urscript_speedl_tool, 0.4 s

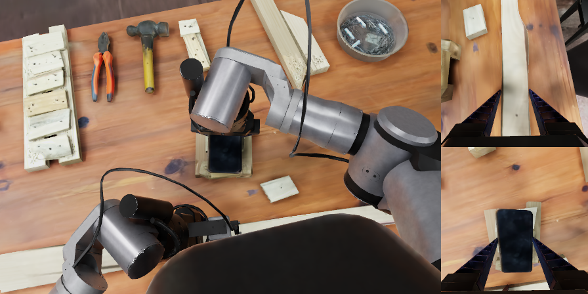R 10 818 317, 1 98 19, 100 0 -4, 76. L -24 859 84, 49 87 6, 13 0 -99, 65. Camera 873, 0 94 33, 100 0 0

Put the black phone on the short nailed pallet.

speedl(in_tool([-0.001, 0.002, -0.002, 0.00, 0.00, -0.01]), a=5) # right
rq_move(152) # right
speedl(in_tool([0.001, 0.000, 0.000, 0.00, 0.00, 0.00]), a=5) # left
rq_move(180) # left
